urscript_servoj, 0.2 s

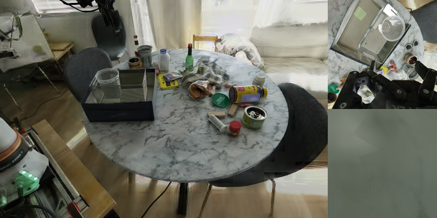R joints 1 -15 0 -129 13 120 9, 501 52 348, 10 21 -97, 25 94 23, 88. Camera 123 -584 574, 52 52 -68, 67 -74 -6
servoj([0.0116, -0.2652, 0.0007, -2.2466, 0.2337, 2.0978, 0.1599])
rq_move(0)

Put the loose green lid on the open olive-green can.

servoj([-0.0572, -0.1312, -0.0317, -2.2073, 0.1722, 2.2412, 0.2553])
